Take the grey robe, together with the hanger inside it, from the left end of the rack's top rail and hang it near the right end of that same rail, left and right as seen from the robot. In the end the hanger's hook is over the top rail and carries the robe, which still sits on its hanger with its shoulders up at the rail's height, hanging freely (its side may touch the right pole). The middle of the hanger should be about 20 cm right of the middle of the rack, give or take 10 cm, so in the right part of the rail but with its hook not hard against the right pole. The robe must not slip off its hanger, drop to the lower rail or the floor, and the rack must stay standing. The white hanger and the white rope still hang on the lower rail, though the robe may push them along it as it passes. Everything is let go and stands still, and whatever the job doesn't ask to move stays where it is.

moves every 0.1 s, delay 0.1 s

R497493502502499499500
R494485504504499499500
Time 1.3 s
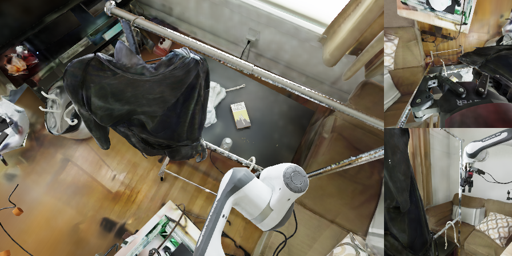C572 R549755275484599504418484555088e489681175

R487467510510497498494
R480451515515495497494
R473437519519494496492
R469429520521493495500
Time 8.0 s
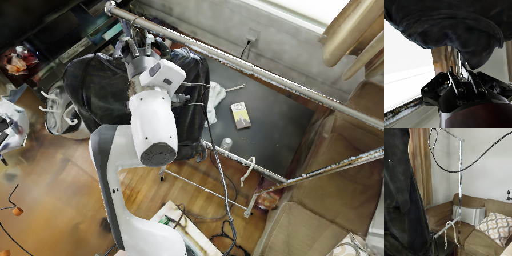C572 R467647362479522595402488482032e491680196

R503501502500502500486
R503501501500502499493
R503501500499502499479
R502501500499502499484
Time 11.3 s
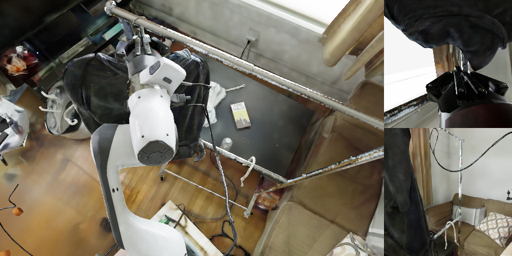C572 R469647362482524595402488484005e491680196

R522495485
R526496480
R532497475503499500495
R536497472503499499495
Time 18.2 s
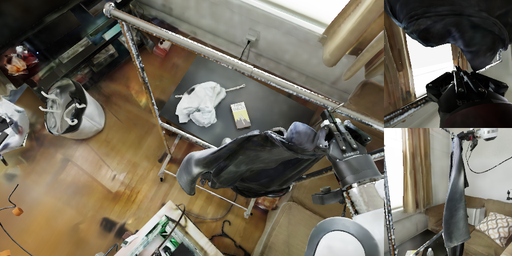C572 R577648307481522596402488484006e505681172

R499501499499500500525
R499503499499499500515
R500504499499500500506
R501504499
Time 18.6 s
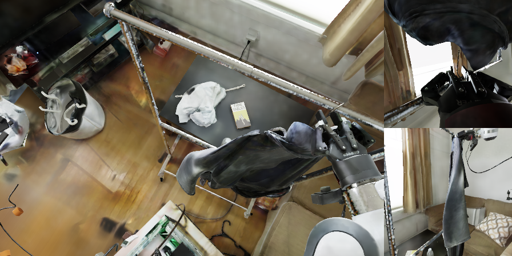C572 R577648307481521596402488484032e505681172

R501504499
R501504499
R501503499
R501502499
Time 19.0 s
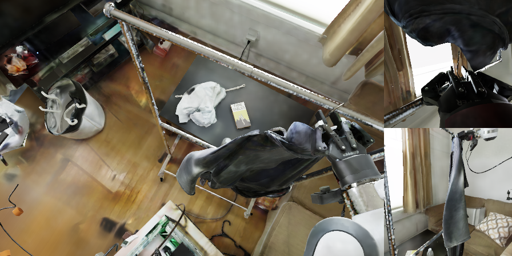C572 R577648307481521596402488484031e505681172

R501502498
R501501498
R503497486
R506494475
R507490462
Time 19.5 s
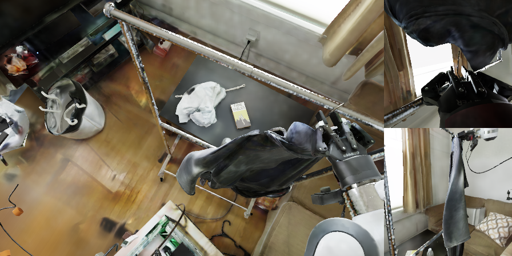C572 R577648306482521596402488484031e505681171

R507489454
R507488453
R504491464
R503493471497499501540
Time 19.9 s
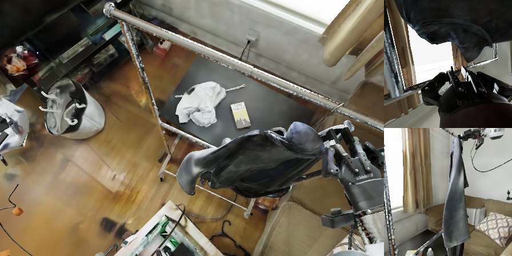C572 R580644294482520596402489484031e504682166

R503495477497499501540
R504495481497499501540
R504495483497499501540
R504495485497500501536
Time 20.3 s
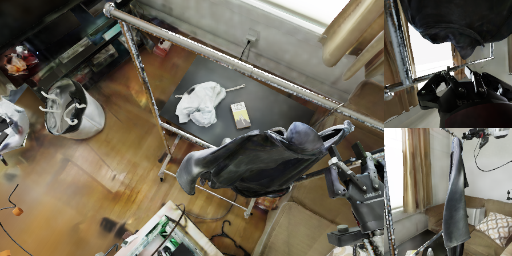C572 R581642286482520596402489483057e503683163

R503495487497500501526
R503496489497500501517
R502496489497500501508
R503496490497500501500
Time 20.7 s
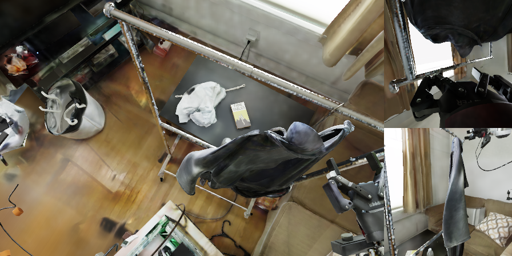C572 R581641282482520596402489483088e503683162

R503496489497500501500
R502497492497500501500
R501498495497500501500
R501499497497500501500
